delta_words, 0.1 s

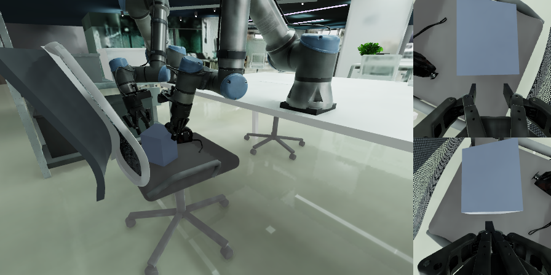R -140 318 768, -30 94 18, 52 0 85, 0. L -292 322 860, 28 94 -17, -53 0 -85, 50. Camera 192, -1 39 92, 100 2 0

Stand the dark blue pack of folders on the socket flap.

R left 10 down 17 away 6 tipaway 0 L right 11 down 17 near 6 tipaway 0
